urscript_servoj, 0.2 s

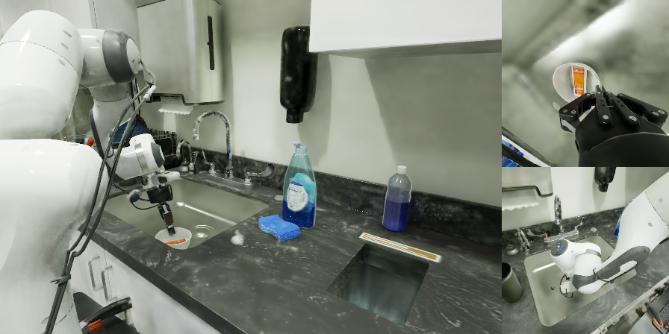R joints 40 45 -4 -101 -18 135 81, 512 314 -102, 2 -32 -95, 50 82 -26, 6. Camera -107 -454 405, 79 54 -28, 56 -83 -1
servoj([0.6925, 0.7832, -0.0663, -1.7695, -0.3219, 2.3505, 1.4077])
rq_move(237)

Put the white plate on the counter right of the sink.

servoj([0.6948, 0.7119, -0.0639, -1.8031, -0.3115, 2.3061, 1.3975])
rq_move(255)
